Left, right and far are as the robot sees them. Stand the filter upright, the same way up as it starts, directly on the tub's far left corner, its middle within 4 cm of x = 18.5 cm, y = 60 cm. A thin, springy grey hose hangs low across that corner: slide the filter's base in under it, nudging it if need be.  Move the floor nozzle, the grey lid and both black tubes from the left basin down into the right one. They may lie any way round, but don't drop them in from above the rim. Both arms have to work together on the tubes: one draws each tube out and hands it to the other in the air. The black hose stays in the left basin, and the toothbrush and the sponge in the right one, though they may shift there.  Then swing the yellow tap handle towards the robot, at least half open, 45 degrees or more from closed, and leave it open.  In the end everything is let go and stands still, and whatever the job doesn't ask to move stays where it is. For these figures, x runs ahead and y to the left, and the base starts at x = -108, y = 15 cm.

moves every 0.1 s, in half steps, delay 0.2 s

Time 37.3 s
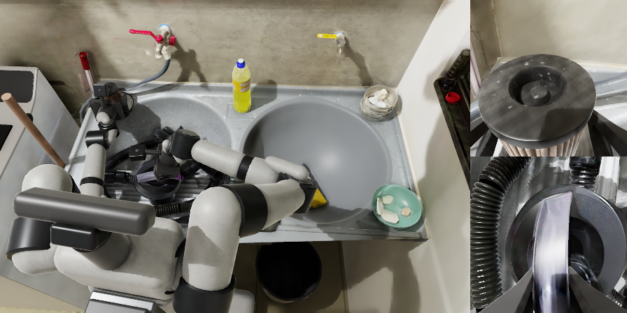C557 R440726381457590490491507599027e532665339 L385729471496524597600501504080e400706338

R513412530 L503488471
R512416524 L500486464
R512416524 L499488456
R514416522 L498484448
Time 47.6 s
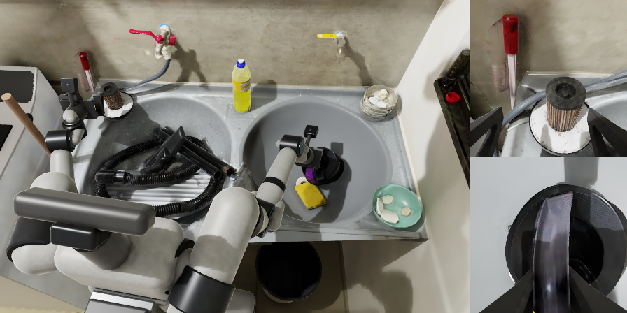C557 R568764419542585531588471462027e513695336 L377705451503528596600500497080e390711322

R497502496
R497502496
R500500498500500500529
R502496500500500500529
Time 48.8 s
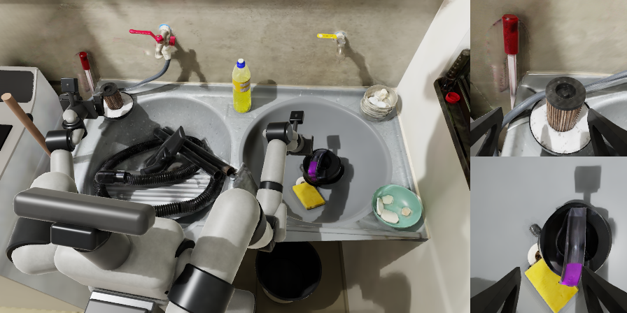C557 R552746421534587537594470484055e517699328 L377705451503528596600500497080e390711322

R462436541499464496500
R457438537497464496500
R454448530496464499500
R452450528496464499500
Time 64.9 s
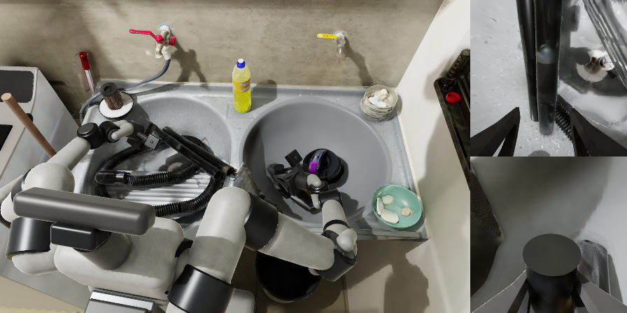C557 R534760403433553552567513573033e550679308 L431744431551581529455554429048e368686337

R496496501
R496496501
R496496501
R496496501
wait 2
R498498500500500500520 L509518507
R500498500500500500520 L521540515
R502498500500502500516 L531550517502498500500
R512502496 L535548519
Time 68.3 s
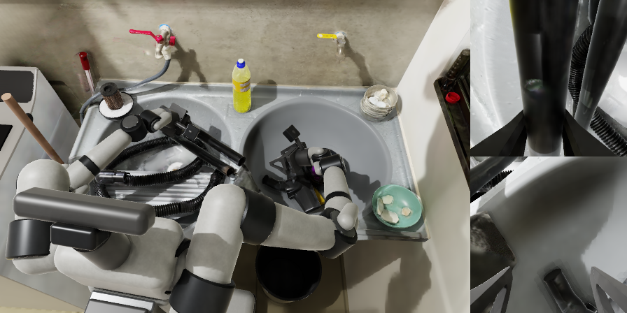C557 R532744412428561532557527577070e550670317 L460735442535583543451556433031e385690348

R503448493486492500500 L547454517512492512490
R505434493484490501500 L570448507514494510490
R512418502489490498500 L570446505515494508490
R512420500489490498500 L560460497514492510490
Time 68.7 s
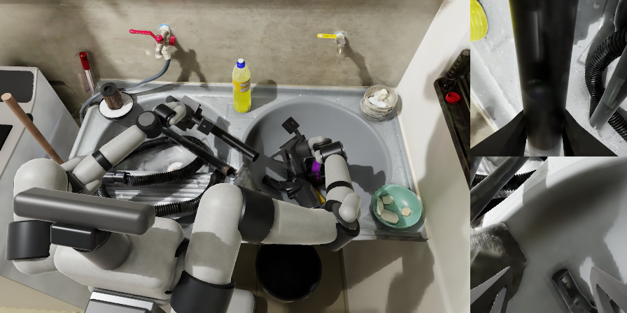C557 R531736411426563523553534578070e550664320 L470727444528581551449558436031e392689352

R509430493486490498500 L563466488512494510490
R505458495490494500500 L539480492507496505490
R506462499494496499500 L531482493507496503490
R505462495492496499500 L525486492509492507490
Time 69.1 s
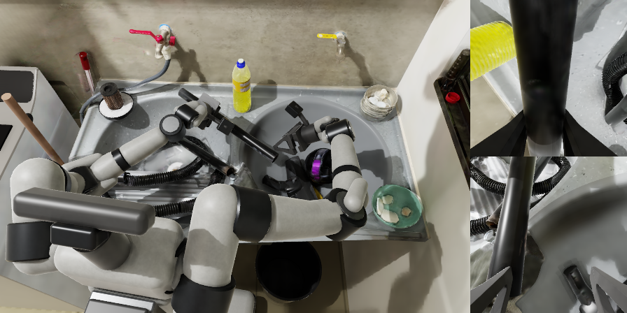C557 R533721412425565515549538579070e551657322 L483722441522579557446559440031e400688355

R507466493492496499500 L538488482507496505490
R508472499 L526488488
R508482497496498499500 L516484497504496501490
R507486495494500499500 L512488498505496503490
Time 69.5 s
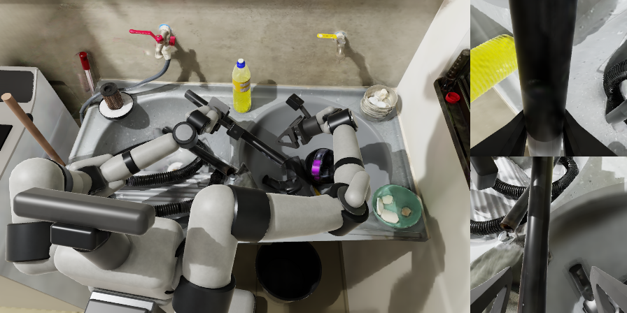C557 R533716412425565511546540579070e551653323 L487722438517578561445559441031e404688356

R506486497494500499500 L521488491504498501490
R502484498 L515492494
R503488495 L512492496504496501490
R501490496496498499500 L512492496
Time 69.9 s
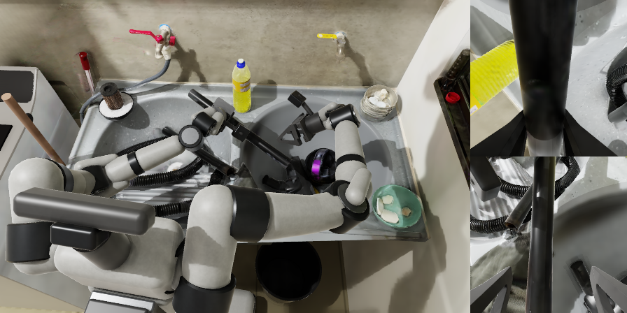C557 R535713411425566509547542578070e551652323 L490720437515576563445559441031e407687356

R499490496494498501500 L513492494
R500486498 L510488498502496500490
R500492498 L504490499
R500494498 L504492501
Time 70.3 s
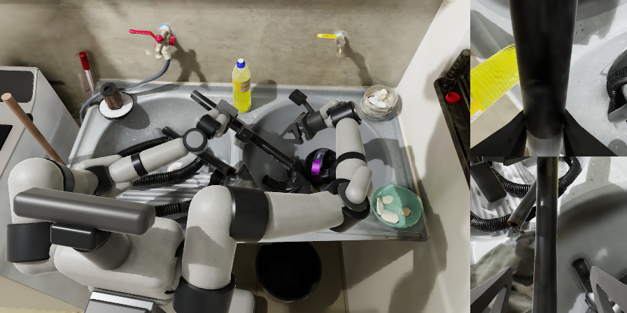C557 R535712411425566507546543578070e551651323 L492720436513575565445559442031e408688356

R500496498 L499492504
R500494498 L501490504
R500496498 L499492504
R500496498 L499492504
R500496498 L501492504
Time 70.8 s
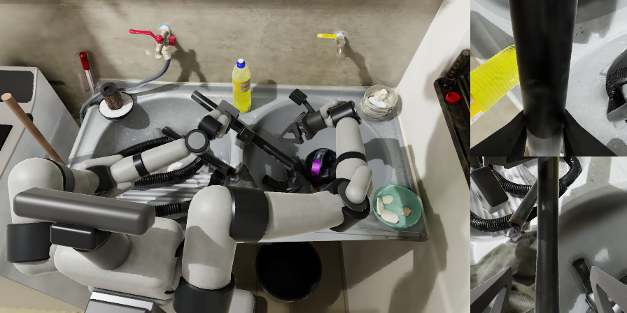C557 R535712411425566507546544577070e551651323 L492720435513575565445559441031e409687356

L500494502
L500494502
hold
hold
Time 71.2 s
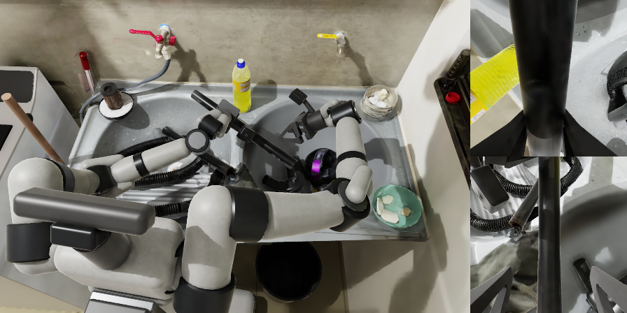C557 R535712410425566507546544577070e551651323 L492720436513575565445560441031e409687356

R484512501500500498500
R468528501497500496500
R458538503
R452538506
R454544503500502498500
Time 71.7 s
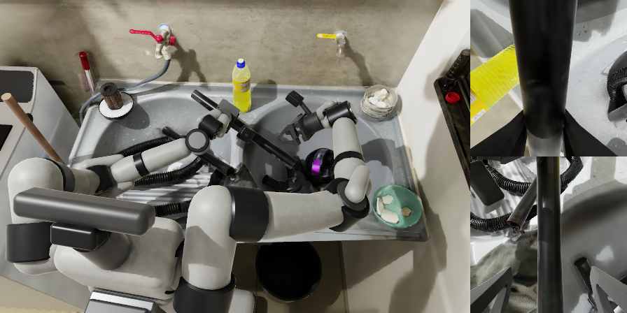C557 R531715411427568506547544577070e550652324 L493720436513575565445560442031e409687356

R454546503
R456536505
R460530504
R476518502500500502460
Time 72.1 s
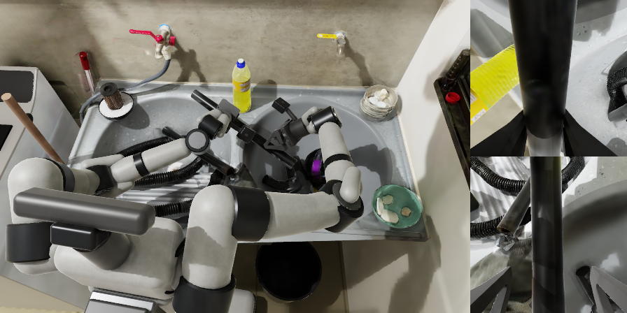C557 R523724411428569506548543576070e549655325 L493720436513575565445560442031e409687356

R490506502500500502460
R498500502500500502461
R498498502500500500481
R496496503502500502485
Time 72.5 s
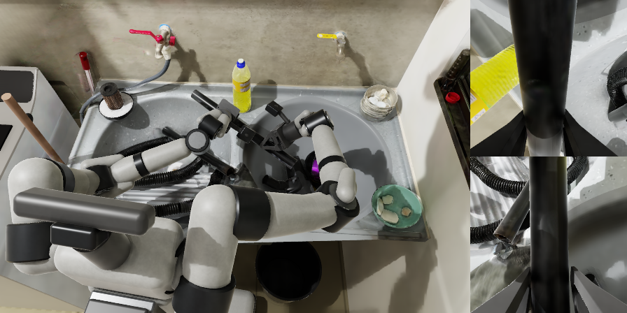C557 R520726411428569505547544577033e548657326 L493720436513575565445560442031e409687356

R494498501502500502485
R500498502500502500485
L500498500500500500528
L500500498500502500528
L500498498500502500522
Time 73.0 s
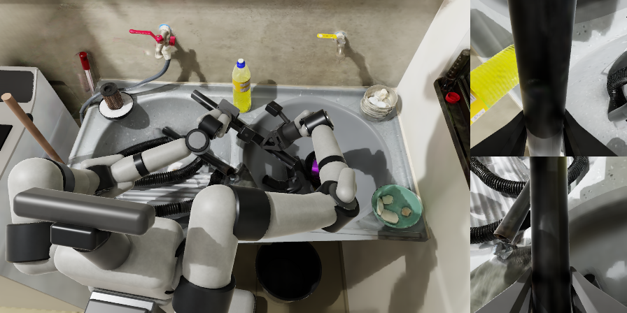C557 R520726411428569505547544576031e548657326 L493720436513575565445560442037e409687356

R498496502
R500496502
R500496500
R500496500
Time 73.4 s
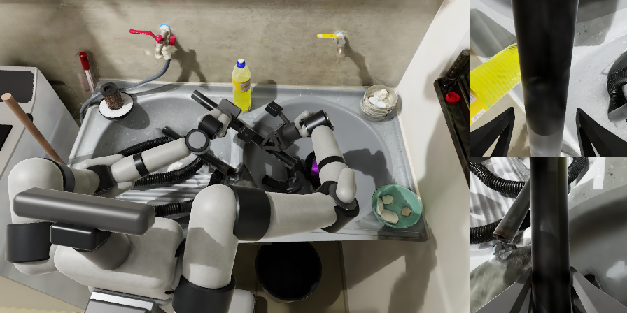C557 R520727411428569506548544576031e548657326 L492720436512575565445560441058e409687356

L495476481
L492454461
L497462470
R520506487 L478474479498500498500
R540516471 L453478473493500497500
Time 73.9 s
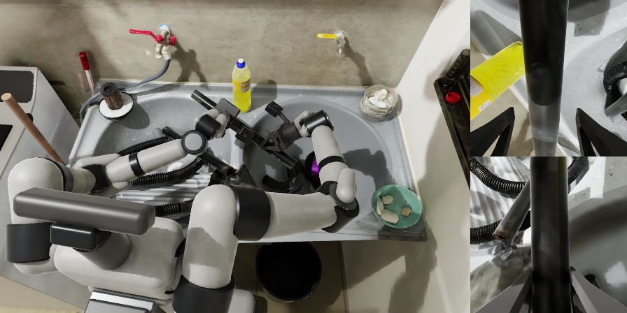C557 R520727411428569506548544576031e549657325 L492713431514575565445561443058e404686356

R555522463503502495490 L438492480491502493500
R559520462503504493490 L432516493489502494500
R560516470505504491490 L426526504489502494500
R559514474506506489490 L431528501487504494500
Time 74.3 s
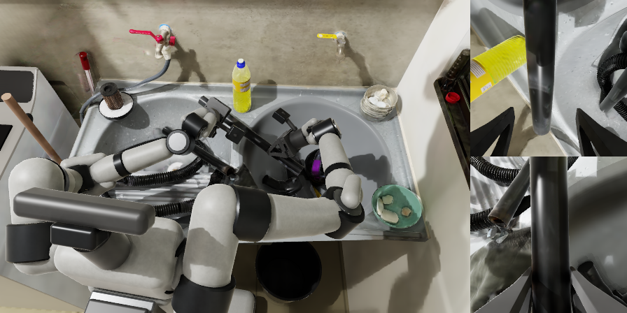C557 R529731405430571508550542575031e551657321 L482710427518577561446560440058e395685354

R561512476510508486490 L434522502489504492500
R563510476510508484490 L434520502491504491500
R565512475507508483490 L433524499489504494500
R563512478509508482490 L433526499487504494500
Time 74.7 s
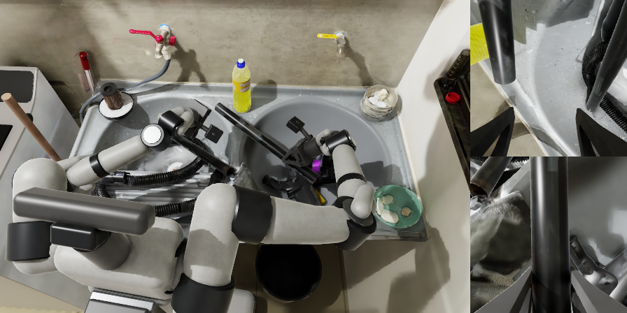C557 R542734401437576516559533574031e555655315 L468716428524581554448558437058e382685349

R561514476510508484490 L433522500489504492500
R561518474508510485490 L433522500489504492500
R559526474507510483490 L435524498489504494500
R553528477509508482490 L435522498489504494500
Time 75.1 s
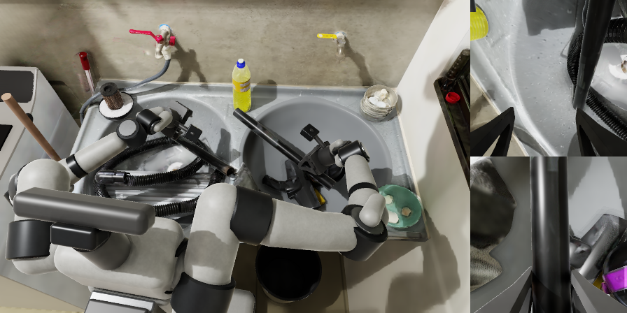C557 R555737397449582525567520571031e557652309 L455720429530584546449555434058e372682344

R547538476510508484490 L435526500489504492500
R547544476507508483490 L438530502489504492500
R541552475508508485490 L447548508485504492492
R539554480508508485490 L461556510484504490492
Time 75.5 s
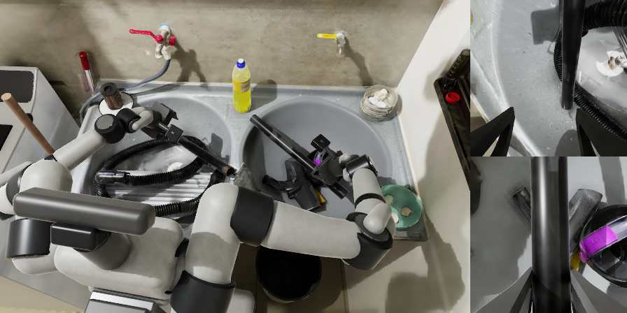C557 R565744394460585534574507567031e558653306 L443724429537585538449553432058e366679340

R531540479500506490490 L483532509491502491500
R514534488501502494490 L506524509493502491500
R506532499503498495490 L514526512493504491500
R503532506506498497490 L510532515493502493500
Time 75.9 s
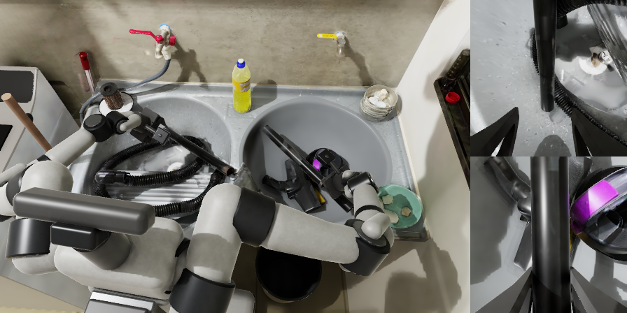C557 R572754389469587537578501562031e558656305 L437734430540586530450549428050e365680340

R504520501 L509516509497502494500
R504516499 L513508508499502494500
R503512506 L511510506
R501512508 L511512506497502496500
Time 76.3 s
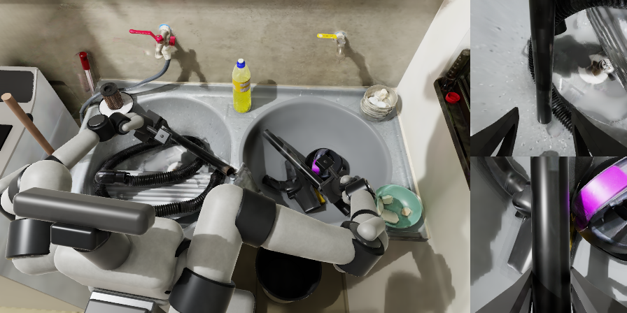C557 R572761388470587538578500562031e556661306 L438739432545586526451548427050e369683342

R499510506 L511510504
R499508506 L511510506497502496500
R498510502 L511510504
R499510504e497518496 L511510504497502496500
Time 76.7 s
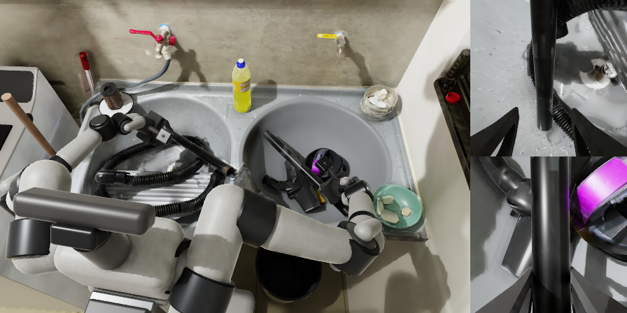C557 R572763389470587539578498562031e556664307 L439742433547585524451547426050e372684343

R499506504e497516496 L511506502
R498506498 L508502501
R494502499 L508496501
R496496501 L506498499
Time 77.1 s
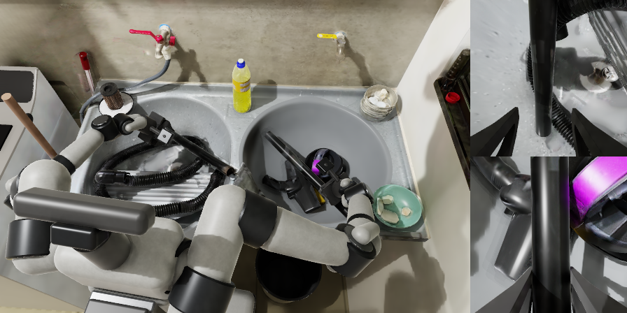C557 R573765390471587540578497562031e555666307 L440744434548585522452547426050e373685344

R500496500 L504498499
L504498499
R500496500
R500494502
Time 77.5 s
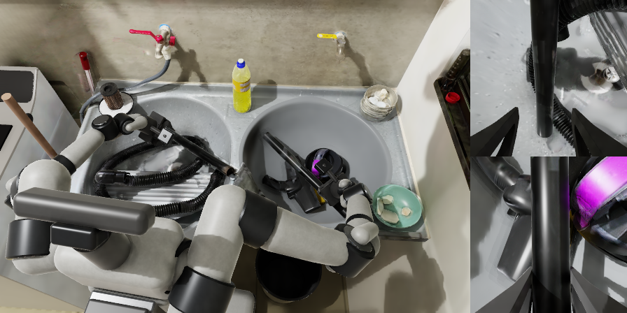C557 R572765390470587540578498563031e555667307 L440744434548585522451547426050e374685344

hold
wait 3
R500498500500500500518 L515518506498502498500
R500498500500500498518 L528538510
R500498500500500498514 L540548510495504497500
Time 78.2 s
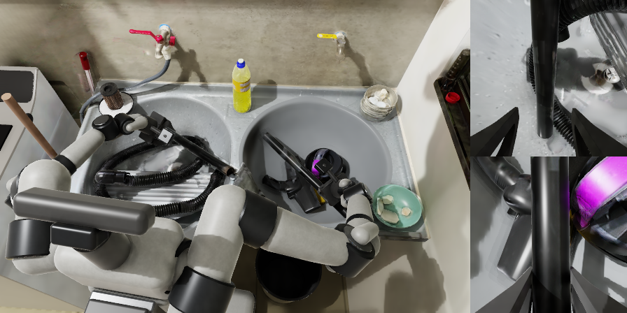C557 R573765390470587540578498563032e555667307 L441745434548585522451547426050e375685345

L544546511495506495500
R503484491 L541544516
R508466487 L543540517
R519446479498502500500 L537536514
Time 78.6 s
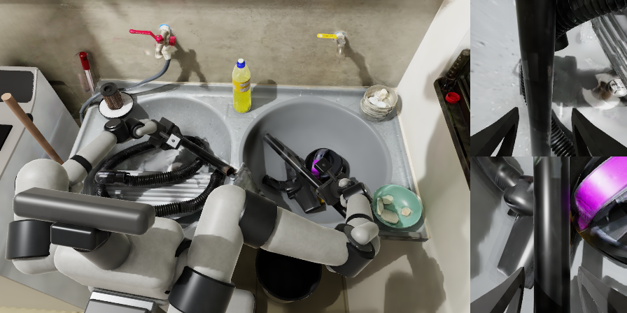C557 R572764390470587540577497564047e556665306 L448758436550585518450545426050e386688350

R523434478 L532534511
R513424494496500503500 L516512514502498498466
R501424506495496507500 L507494509502498498466
R495452507497496507500 L499492506500500500480
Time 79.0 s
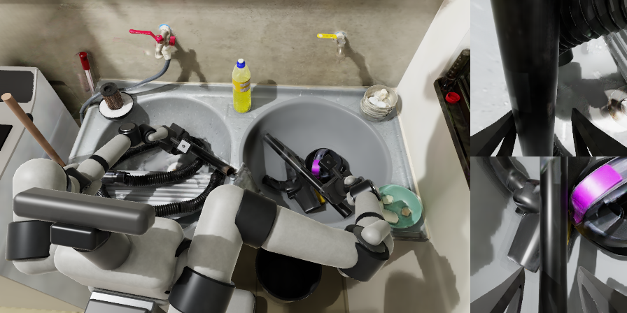C557 R575753387469587539577499564047e558657303 L454766437550585517450545426036e395689354

R487460518497496509500 L495494505500498500485
R476454528492494513500 L495490507502498500486
R482464525495498509500 L493494505500498500486
R483450543501496508500 L495496505
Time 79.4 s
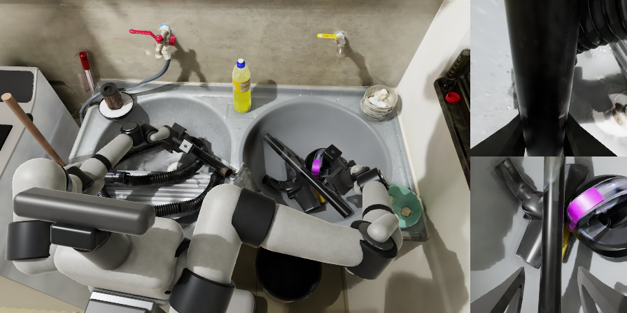C557 R573745388463586534574505567047e559652303 L455765437551584517449545427030e396689354

R476454540494494511500 L496496503
R478468530495496509500 L498496502
R476458540500494510500 L500470498
R472454541494492513500 L506436497
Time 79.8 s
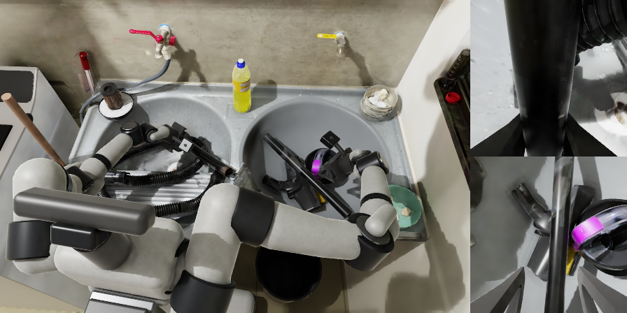C557 R567735397455584531571512570047e558652307 L455765438551584518449546427030e394689354

R475452545494494511500 L512420500504500501490
R471450545498494511500 L514430498505498505490
R474458537496494511500 L517436495505498505490
R478466526495496509500 L524440500509498507490
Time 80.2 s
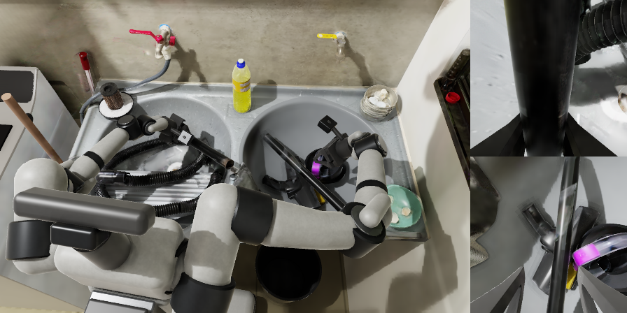C557 R562727404447581525565521573047e556653313 L456750439549585521450547427030e389688352

R474468525495496509500 L530442507512496510490
R471468523496496511500 L538440510514496512490
R473472521497496509523 L545436515518494511490
R474476516497496507523 L551436516518494511490
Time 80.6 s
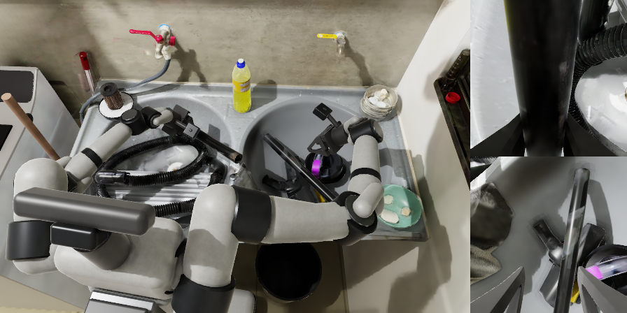C557 R557722408440578520561528574047e554653319 L461739441542586529450549429030e387686352

R476478512495496507512 L555438511518496513490
R471478509495496509500 L558440507520494513490
R465476510496496511500 L563442502520494513490
R473482506497498509500 L550462496513496508490
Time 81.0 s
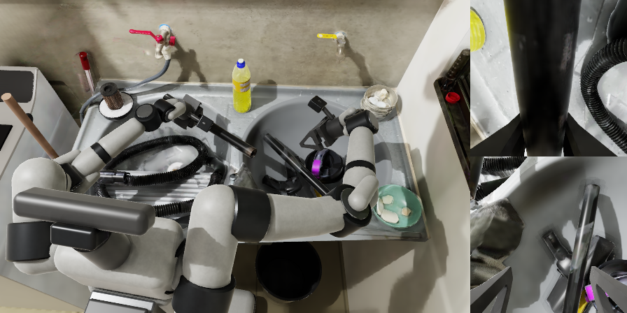C557 R552718411436575516557533576070e552653322 L469728445531584543449553433030e391684355

R466484505497496507500 L549468490513496508490
R459486498495496509500 L552472485518494513490
R467484499497496509500 L544480483511498508490
R471490495497496507500 L543484481509500505490
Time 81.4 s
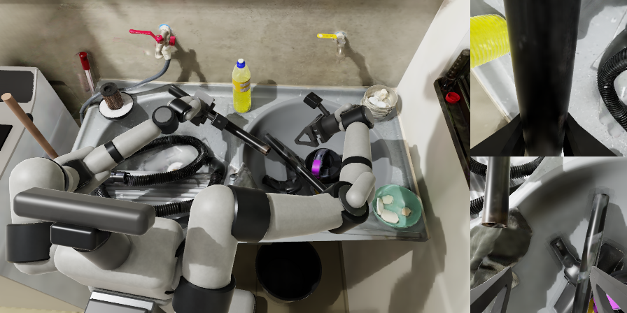C557 R547715412432573513554537576070e551653323 L478723443521581554447556436030e397683357

R470494493495496507500 L528486487511494506490
R468496493495496507500 L541490477509498507490
R479496495497498505500 L532494483505500503490
R481496495e498484502 L521488493507498503490
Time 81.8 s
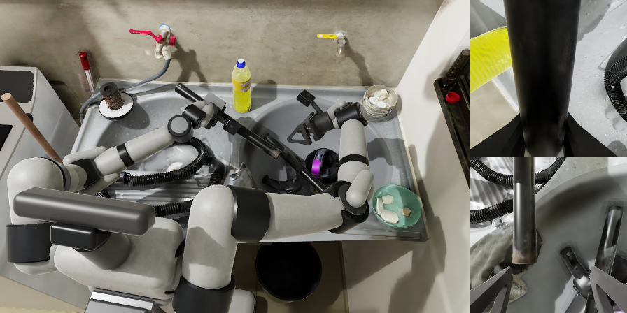C557 R542714411429570510550540577070e551652323 L486721439518579559446558439030e402683358

R481496495497498505500e498482502 L515494493507496505490
R488492498 L522498484
R492492499 L524494486503500504490
R491496497498500502500 L517492491505498503490
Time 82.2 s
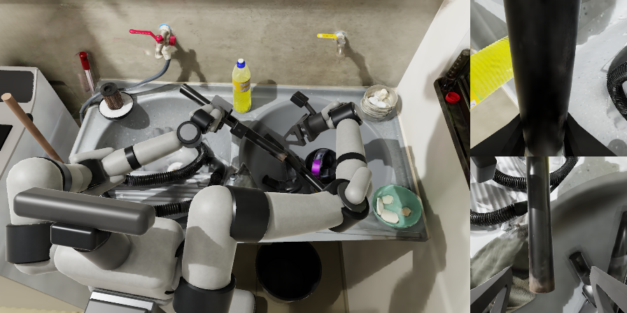C557 R537714410427568507548542577070e551651323 L489720438515577562445559440030e405683358

R488498498 L518494489505500503490
R485498496498498502500 L516496489
R487498496 L513496492504500501490
R494498499 L508496497
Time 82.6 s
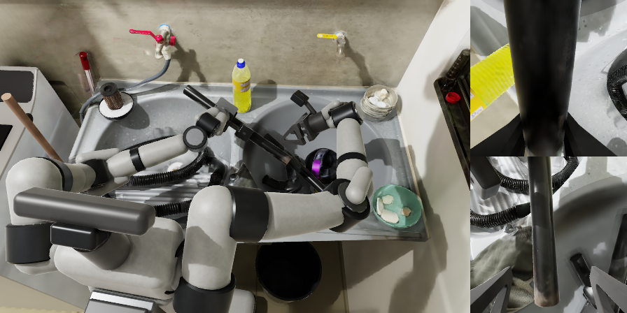C557 R537713410427568507547543577070e551651323 L491719436513576564445559441030e407683359

R496498499 L508496497
R496498499 L504496497
L506496497
R496498499 L504496497
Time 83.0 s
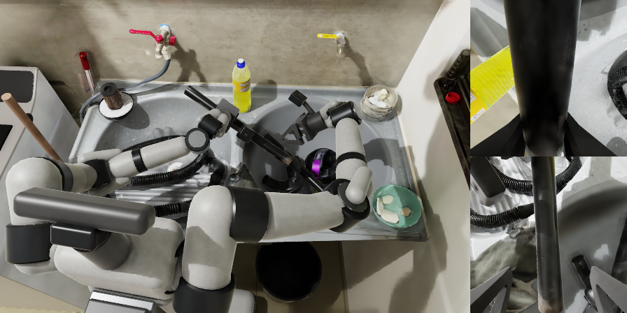C557 R536713410427568506546543578070e551651323 L492720436512575565445560442030e408683359

L504496497
L504496497
L502496500
hold
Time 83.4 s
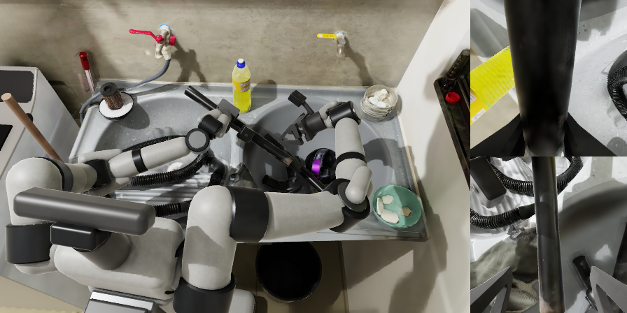C557 R535713410426567506546543577070e551651324 L492720436512575565445560442030e408683359

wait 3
R481508505501498506500
R461518510504494510500
R449526512506492509500
R445536509503492508500
R450536506503496506500
R450536506
